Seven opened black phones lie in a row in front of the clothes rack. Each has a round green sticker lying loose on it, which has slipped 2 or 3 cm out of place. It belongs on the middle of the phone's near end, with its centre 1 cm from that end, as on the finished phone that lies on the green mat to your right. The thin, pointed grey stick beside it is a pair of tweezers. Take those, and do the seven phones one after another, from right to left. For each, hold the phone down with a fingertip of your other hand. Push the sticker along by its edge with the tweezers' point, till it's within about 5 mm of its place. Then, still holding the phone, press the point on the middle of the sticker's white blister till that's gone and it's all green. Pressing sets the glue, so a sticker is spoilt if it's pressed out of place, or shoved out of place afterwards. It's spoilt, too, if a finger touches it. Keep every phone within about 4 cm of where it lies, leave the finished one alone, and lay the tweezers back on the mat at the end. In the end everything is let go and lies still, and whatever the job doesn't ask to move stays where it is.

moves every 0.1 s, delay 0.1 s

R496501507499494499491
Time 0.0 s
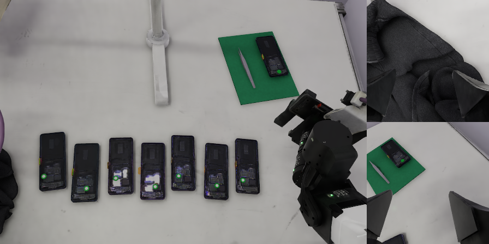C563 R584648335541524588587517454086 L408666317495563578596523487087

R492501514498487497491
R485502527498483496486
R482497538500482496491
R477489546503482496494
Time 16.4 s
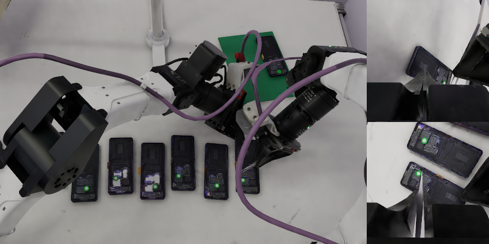C563 R555665311442570459462522590008 L553671328586547481526426438000

R499500503 L500498502
R499500503
R500500503
R500500503
R500500503
R502496508507500498493 L499495501501500500500
R505493514512499497493 L500489502502500499500
R507490520517498495493 L501486503505502498500
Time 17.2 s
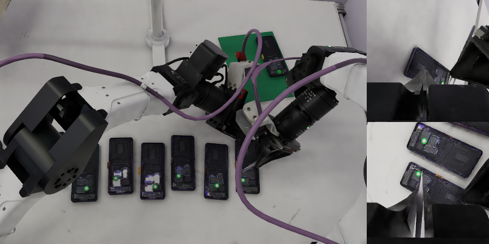C563 R555665311442570459462521590008 L553670328587546481525426438000

R510487523521498494493 L501484504507503498500
R508487518515498495493 L501485506511507498500
R505489512507499496493 L500489506514510499500
R502495503496499497493 L499494506516513499500
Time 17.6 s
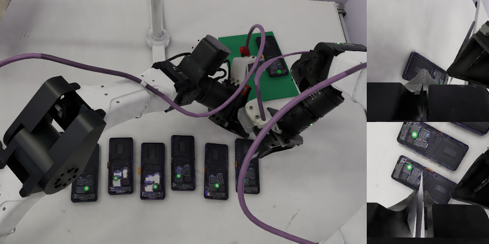C563 R555662315444576468461510592008 L555666330588544482522429433000

R499498497487499498493 L497503504516514501500
R498504490482500499493 L493514501512512503500
R498506487481500499493 L492519498509511504500
R499505487485501499493 L491519496505508504500
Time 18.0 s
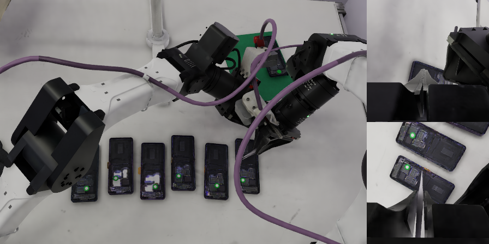C563 R555663316444573460460518590008 L556663332587545479512440421000

R500502490489501499493 L492517496502506504500
R500502493492501499493 L493515496500504504500
R500501495494501499493 L494511497500503503500
R500502495494501499493 L495511497500502502500
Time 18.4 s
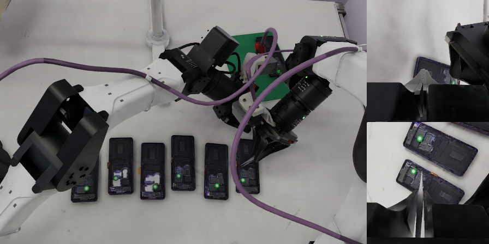C563 R555666314444568453460528588008 L555667332585548477510442419000

R501503495494501499493 L495511497
R501502496495501499493 L495511497499502502500
R501501496496501499493 L495511497
R501498497 L495511497
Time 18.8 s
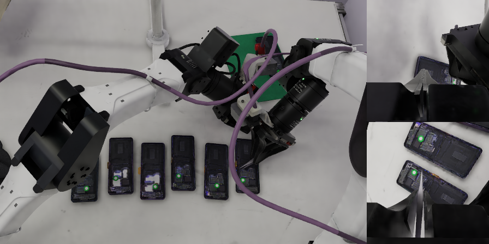C563 R554668313444567451460531586008 L555668332584548476510442419000

R501497498 L495509497
R501497498 L495506497
R501497498 L496506497
R501497498 L497505497
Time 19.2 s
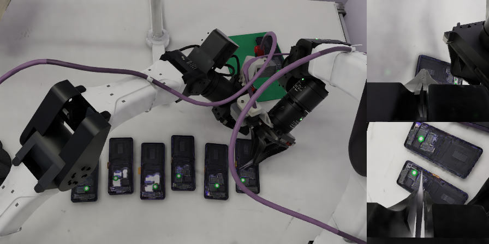C563 R554668313444566450460531586008 L555669331584549475510442419000

R501497498 L497505497
R501498499 L498504498
L499504499
L499504499
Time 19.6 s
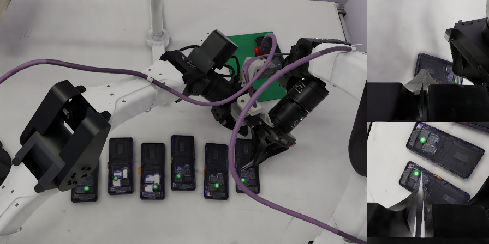C563 R554667313444566449461533586008 L554669331583549475509442419000

L499503499
L499502499
hold
hold
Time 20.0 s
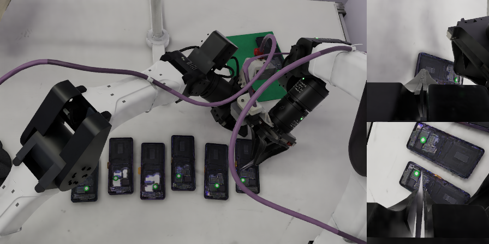C563 R554667313444566449461533586008 L554670331583549474509442419000

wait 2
L501498501
L501498501
R500503499499499500493 L500501495
R500506498498499500493 L499504490500499500500
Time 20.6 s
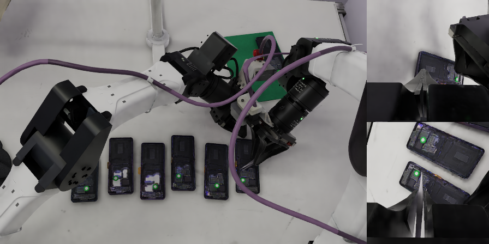C563 R554667313444566449461533586008 L554671330583550474510441420000

R501507498497499500493 L498504488
R501510497496500499493 L500495494501499500500
R501511496495499499493 L501498495
R501510496495499500493 L501500495499499503500
